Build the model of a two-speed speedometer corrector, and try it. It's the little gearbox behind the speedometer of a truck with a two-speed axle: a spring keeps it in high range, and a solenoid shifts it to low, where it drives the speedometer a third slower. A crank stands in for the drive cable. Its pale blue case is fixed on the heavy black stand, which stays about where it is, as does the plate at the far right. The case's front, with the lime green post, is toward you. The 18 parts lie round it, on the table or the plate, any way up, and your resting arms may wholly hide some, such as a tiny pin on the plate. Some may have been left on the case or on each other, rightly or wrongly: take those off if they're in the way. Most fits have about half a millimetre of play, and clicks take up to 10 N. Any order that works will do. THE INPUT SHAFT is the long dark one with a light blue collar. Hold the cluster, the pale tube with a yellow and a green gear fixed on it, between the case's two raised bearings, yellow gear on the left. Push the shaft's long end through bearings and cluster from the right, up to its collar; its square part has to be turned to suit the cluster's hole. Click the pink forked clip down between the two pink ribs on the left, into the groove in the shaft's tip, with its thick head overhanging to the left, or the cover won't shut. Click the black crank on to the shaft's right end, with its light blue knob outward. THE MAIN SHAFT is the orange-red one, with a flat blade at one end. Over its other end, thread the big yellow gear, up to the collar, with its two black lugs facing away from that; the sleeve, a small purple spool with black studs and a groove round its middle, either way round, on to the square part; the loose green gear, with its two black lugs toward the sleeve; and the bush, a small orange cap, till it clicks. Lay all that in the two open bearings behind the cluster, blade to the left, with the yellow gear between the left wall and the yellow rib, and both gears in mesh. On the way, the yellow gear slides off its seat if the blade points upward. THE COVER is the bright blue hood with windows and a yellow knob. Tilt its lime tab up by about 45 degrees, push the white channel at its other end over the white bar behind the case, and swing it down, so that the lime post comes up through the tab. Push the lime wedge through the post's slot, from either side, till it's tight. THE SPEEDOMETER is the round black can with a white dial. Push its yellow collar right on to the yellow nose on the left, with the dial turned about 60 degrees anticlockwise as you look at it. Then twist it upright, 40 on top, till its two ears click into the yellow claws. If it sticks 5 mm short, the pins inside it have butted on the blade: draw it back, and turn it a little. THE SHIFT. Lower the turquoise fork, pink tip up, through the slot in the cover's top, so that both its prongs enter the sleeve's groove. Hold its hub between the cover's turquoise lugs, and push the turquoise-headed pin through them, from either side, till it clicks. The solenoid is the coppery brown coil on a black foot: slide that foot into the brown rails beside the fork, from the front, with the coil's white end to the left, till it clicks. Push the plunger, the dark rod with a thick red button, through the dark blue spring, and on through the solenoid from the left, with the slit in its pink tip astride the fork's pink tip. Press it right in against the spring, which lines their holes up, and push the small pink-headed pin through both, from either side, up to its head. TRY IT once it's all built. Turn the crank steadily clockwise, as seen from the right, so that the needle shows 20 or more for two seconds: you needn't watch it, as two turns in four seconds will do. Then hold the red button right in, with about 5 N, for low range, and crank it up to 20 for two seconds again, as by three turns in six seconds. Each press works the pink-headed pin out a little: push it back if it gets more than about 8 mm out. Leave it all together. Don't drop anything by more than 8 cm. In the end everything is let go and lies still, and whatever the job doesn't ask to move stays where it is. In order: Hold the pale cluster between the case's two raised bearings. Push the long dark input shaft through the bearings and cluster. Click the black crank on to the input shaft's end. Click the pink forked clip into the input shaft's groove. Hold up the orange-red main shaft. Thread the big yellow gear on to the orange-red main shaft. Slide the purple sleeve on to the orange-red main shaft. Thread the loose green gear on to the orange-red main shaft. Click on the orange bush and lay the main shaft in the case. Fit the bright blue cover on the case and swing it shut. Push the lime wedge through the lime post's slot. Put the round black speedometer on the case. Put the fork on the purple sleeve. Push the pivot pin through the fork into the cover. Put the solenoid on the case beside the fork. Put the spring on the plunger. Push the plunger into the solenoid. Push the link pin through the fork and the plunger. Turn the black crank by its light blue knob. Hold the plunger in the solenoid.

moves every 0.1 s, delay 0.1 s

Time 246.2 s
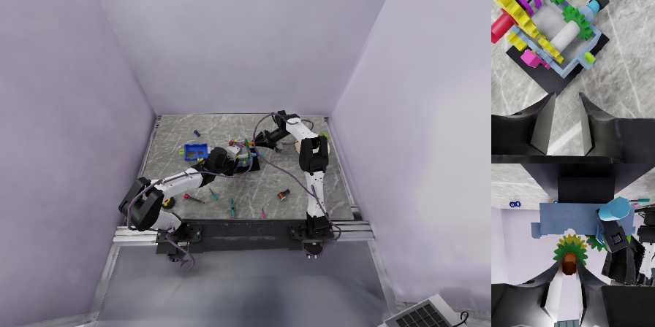C557 R510701415422561486519500402018 L488704382550558564579500438033

R501506500
R501505499
hold
hold
